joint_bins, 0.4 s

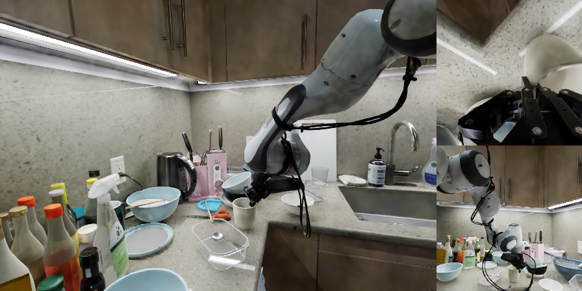R joints 2 31 -8 -112 27 167 -16, 711 -84 235, 42 0 -91, 18 98 9, 7. Camera 172 470 585, 79 -59 -16, -60 -80 -4

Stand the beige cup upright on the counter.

126 128 130 129 128 126 127 93
